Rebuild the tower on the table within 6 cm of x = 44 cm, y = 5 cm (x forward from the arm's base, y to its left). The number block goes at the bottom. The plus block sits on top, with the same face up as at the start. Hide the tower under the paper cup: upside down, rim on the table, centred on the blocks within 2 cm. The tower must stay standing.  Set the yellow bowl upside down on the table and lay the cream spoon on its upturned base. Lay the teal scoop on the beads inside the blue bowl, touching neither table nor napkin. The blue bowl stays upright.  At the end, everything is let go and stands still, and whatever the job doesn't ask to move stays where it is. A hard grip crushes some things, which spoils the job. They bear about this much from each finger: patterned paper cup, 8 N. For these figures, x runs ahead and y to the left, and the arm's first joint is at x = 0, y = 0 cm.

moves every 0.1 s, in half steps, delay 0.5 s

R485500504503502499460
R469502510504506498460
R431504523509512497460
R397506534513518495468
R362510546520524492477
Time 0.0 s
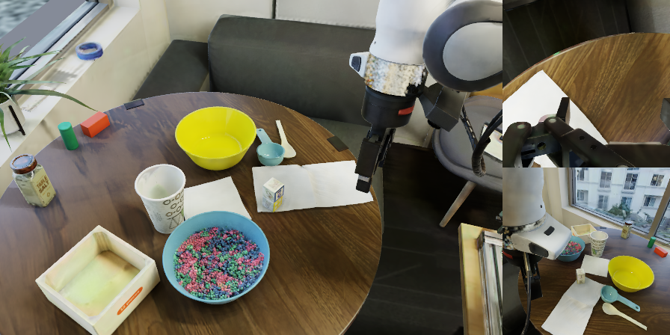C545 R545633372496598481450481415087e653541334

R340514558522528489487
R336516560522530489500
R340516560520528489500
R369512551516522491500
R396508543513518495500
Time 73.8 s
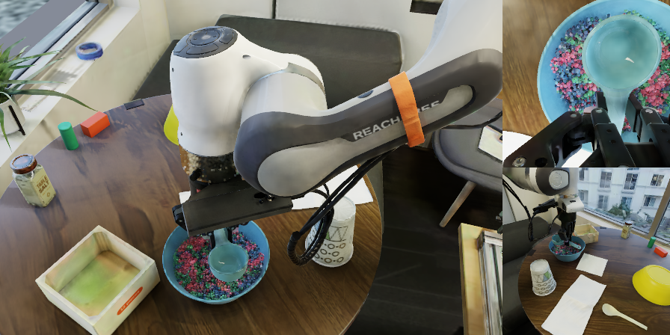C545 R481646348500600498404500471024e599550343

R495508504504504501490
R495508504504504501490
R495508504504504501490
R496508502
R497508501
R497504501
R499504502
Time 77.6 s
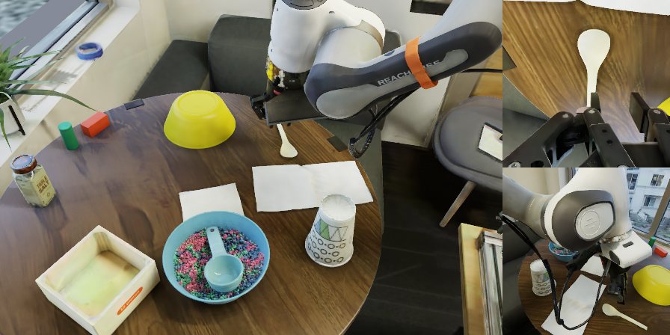C545 R513646432496594534401501485035e612545352

R503484495
R503484495
R503484495
R505486493
R506490495
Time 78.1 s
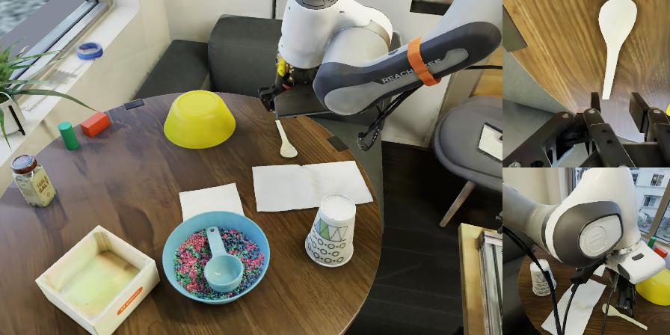C545 R515646437495593537401501485035e613545353

R505496496
hold
hold
hold
hold
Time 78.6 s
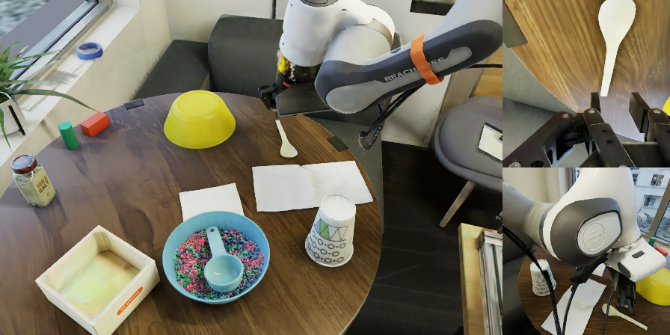C545 R515644436494593537401500483035e614545352

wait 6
R496510499500502500492
R495518497500502500492
R495538494500502500494
R493556493
R493570493
R495578494
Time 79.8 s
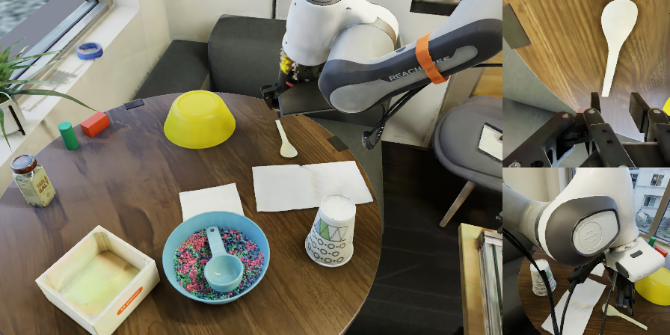C545 R516644436494593537402500483033e615544352

R495570497
R497560498
R497540501
R498526503501506503500
R499512504501506503500
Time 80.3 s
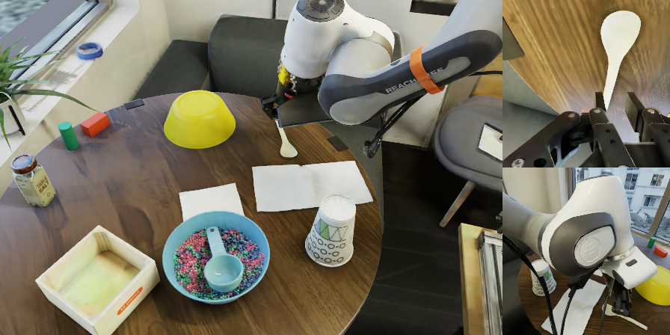C545 R515653435494593537402501481026e612545353

R501506506
R502502504
R502502504
R502502504
R501502503
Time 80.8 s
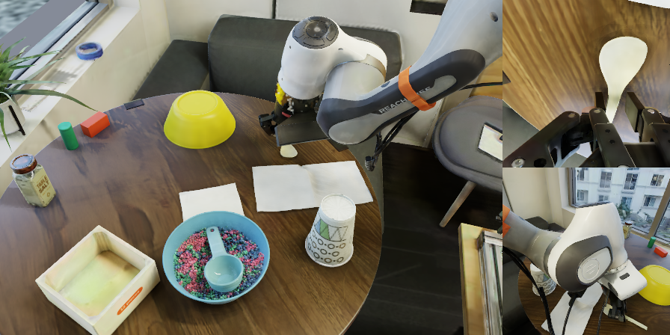C545 R514661434494593536402501482026e609547355

R502502501
hold
hold
hold
hold
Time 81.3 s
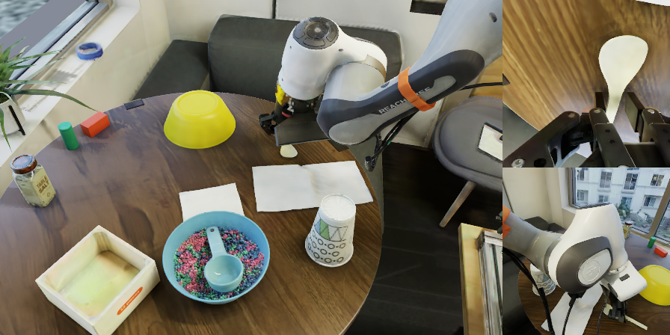C545 R515661434494593536401500483026e608547355

hold
hold
hold
hold
R500500500500500500473
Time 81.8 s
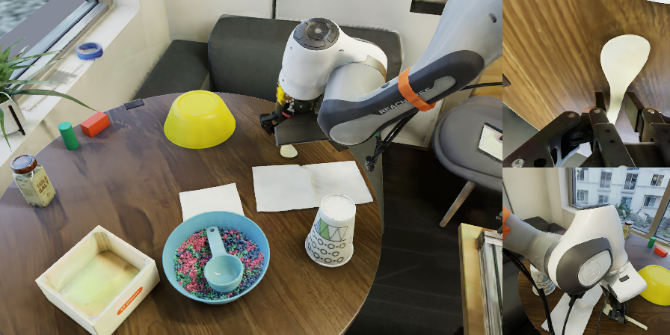C545 R515661434494593537401500484026e608547355

R500500500500500500473
R500500500500500500476
R500500500500500500485
R500488500500500500488
R499476502500500500488
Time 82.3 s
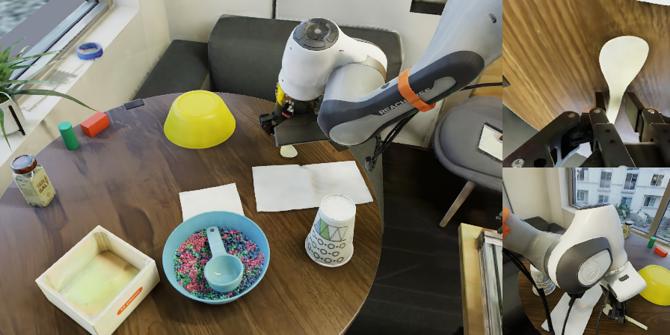C545 R515661434494593537401500484024e608547355

R493442503500500500488
R488406504
R469376510
R452358513
R417374523495496497490
R386398531493494495490
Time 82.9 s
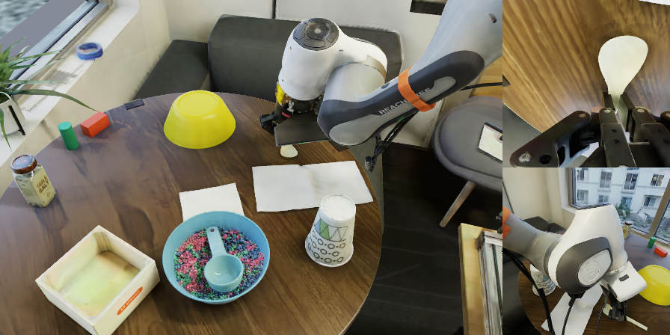C545 R514660435493593537401499484012e609547355

R357440543493492495490
R333476553492492494490
R323510561493494493490
R319528563493494493490
R338544556493494495490
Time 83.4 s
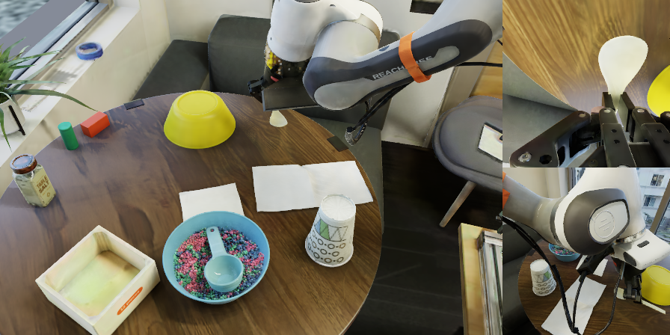C545 R505637439492591540401498484012e607548355

R358552548492494497490
R397554534492494497490
R428552524491494499490
R457538514491496499490
R478522507490496500490
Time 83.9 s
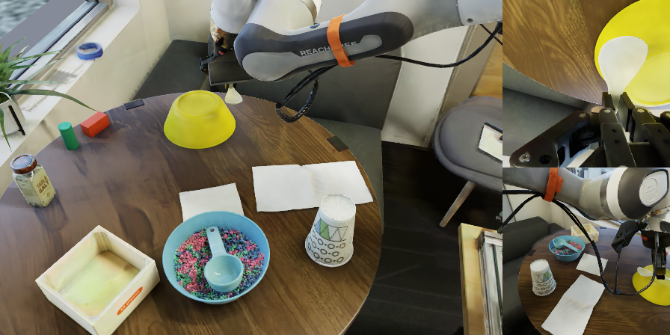C545 R478634449493591540402500482012e589562362

R490508500488496499490
R496502495488496499490
R500504493488496499490
R498504492488496499490
R500504490488496499490
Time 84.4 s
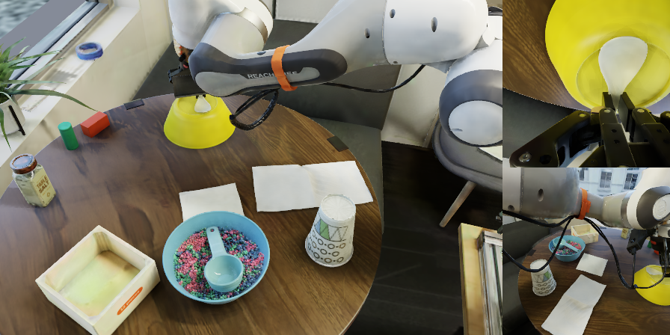C545 R465644454493591541402501481012e576579368

R500502493491498499490
R499502497494498498490
hold
hold
hold
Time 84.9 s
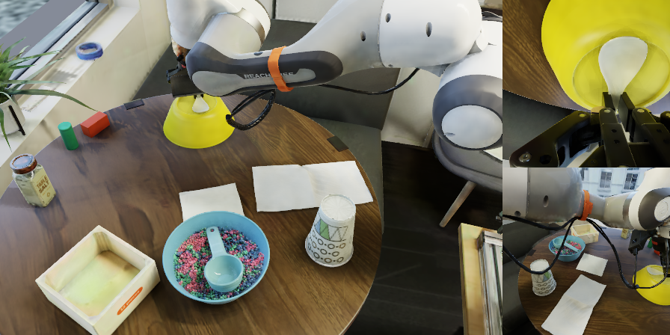C545 R464644454493592539402500480012e575581369

R500500500500500500523
R501498498500500500523
R503488499500500500523
R503480499500500500514
R509458494500500500505
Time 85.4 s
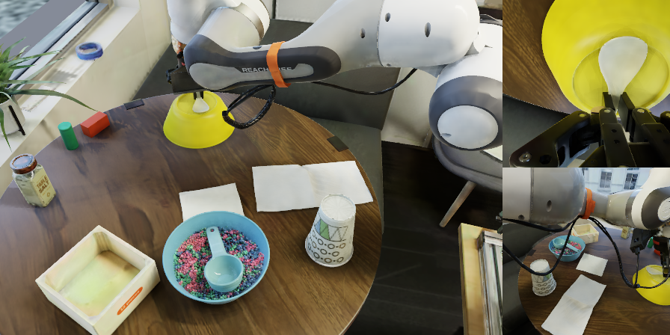C545 R464644453493593536402500479012e574582370

R516438491
R537418477
R558404462
R579412448
R598428434
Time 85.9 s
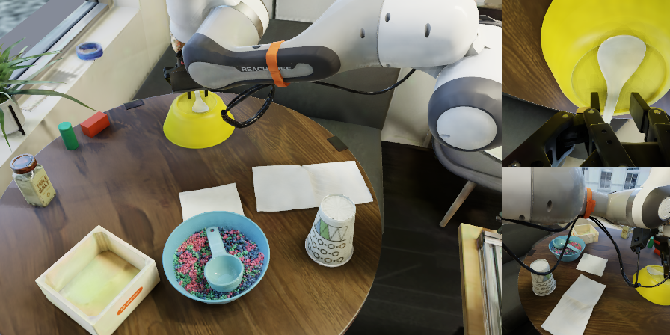C545 R464642453492593536402500479034e575581370

R597454436
R592476444
R569494463
R549504478
R534506489507502500500
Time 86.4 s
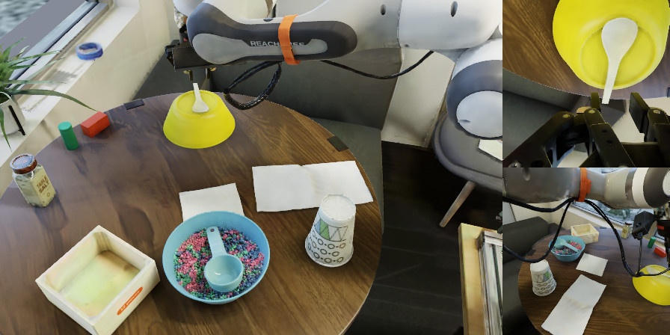C545 R469627450491593536402499479034e580573367

R525506495507502500500
R520502499509502501500
R521506497504504501500
R521514495
R518524495
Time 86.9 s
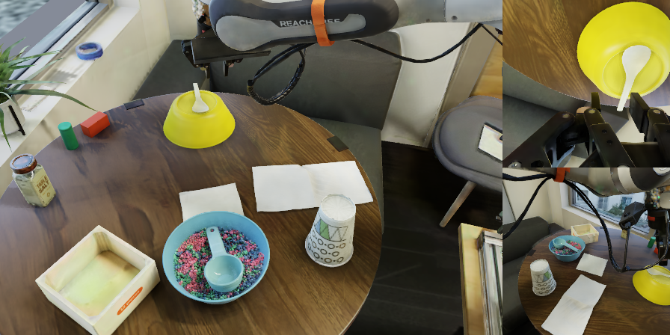C545 R477624443493594533402500478034e588562362

R511524498
R504520501
R500510500
R496502502
R494498501
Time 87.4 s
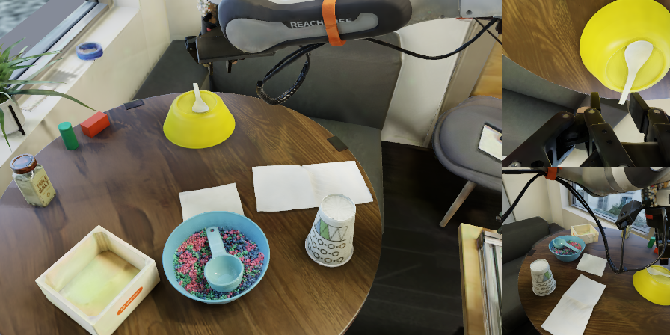C545 R479621443491593537402499479034e590559360

R494496501
R496496502
R495496504
R495496504
R496498502
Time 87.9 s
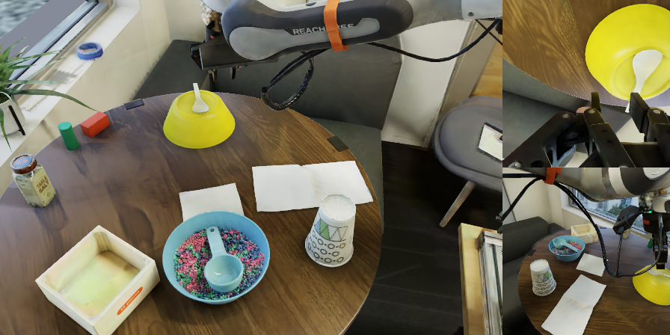C545 R481624443492593536402500480034e591558360

R496500502
hold
hold
hold
hold
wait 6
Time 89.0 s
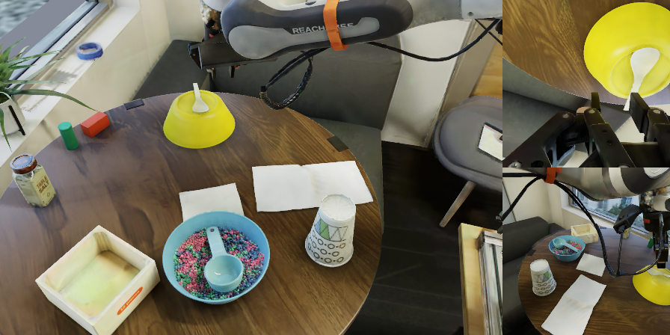C545 R480624443492593536402500480034e591559360

hold
hold
hold
hold
hold
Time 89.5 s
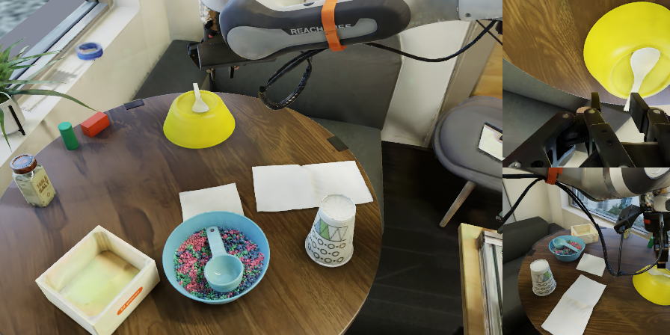C545 R480624443492593536402500480034e590559360

done
